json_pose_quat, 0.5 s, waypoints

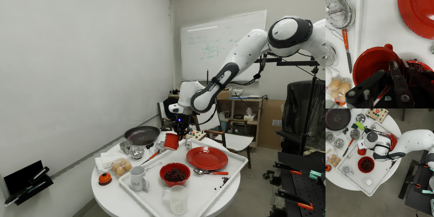R 686 -54 190, 19 3 -98, -98 10 -19, 10. Camera 316 720 617, 50 -82 -27, -86 -51 -5
{"arm": {"position": [0.686, -0.054, 0.190], "rotation": [0.082, -0.668, 0.738, -0.052], "gripper": 0.010}}

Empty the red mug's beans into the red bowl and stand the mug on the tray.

{"arm": {"position": [0.699, -0.091, 0.152], "rotation": [-0.054, -0.686, 0.687, -0.235], "gripper": 0.000}}
